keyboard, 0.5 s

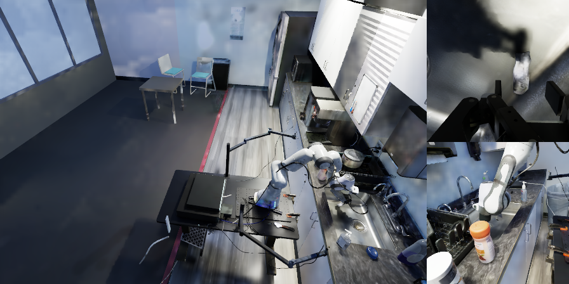R 1138 1559 1185, 24 97 9, -35 0 94, 55. Camera 1500, 0 61 79, 100 0 0

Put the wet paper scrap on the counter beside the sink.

> d6 f12 w3 q1
